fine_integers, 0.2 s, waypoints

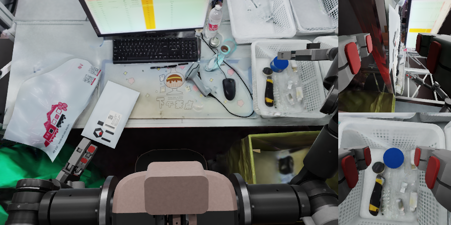R 598 -563 156, 47 0 -88, 0 -100 -1, 94. L 227 375 32, 88 -45 -13, 11 -6 99, 97. Camera 84 12 1121, 26 -1 -97, -2 -100 0
59815,-56291,15604,-30432,47,-7580,9447,22714,37519,3201,15072,9216,8066,9709

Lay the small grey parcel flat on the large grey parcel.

59820,-56275,15592,-30429,38,-7581,9424,22708,37517,3195,15063,9222,8061,10103
